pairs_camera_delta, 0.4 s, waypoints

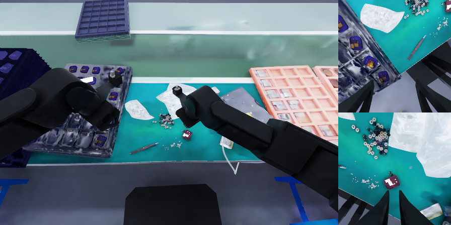R 71 31 566, -9 39 92, 82 -50 30, 15. L -186 15 454, 10 37 92, 79 53 -30, 63. Base. Camera 603, 1 -50 -87

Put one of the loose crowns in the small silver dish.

R: position x=-52 y=+19 z=+50 rotation rx=-6.9 ry=+7.4 rz=+4.2 grip=+1 | L: position x=+0 y=+0 z=+0 grip=-1 | base forward=+0 left=+0 turn_left=+0.0
